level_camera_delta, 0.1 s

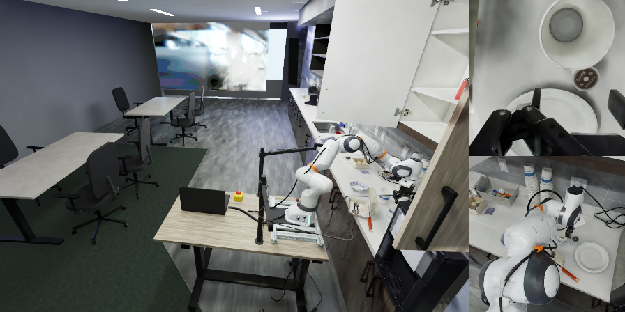R 1205 1023 1246, 2 100 -7, 98 -3 -19, 72. Camera 1191, 0 46 89, 100 0 0

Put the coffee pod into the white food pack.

R522520481501497503501
